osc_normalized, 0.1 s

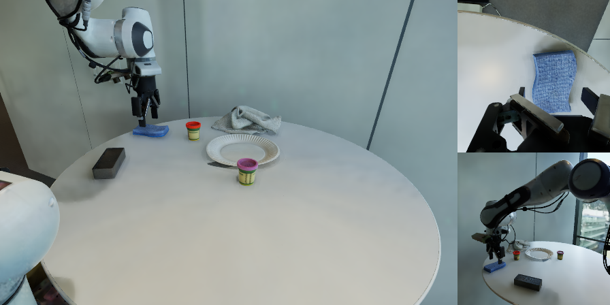R 615 223 43, 0 -1 -100, 98 20 0, 87. Camera -62 -350 346, 84 33 -44, 38 -92 3

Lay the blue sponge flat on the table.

[-0.001, -0.004, 0.001, 0.000, 0.000, 0.000, -0.99]
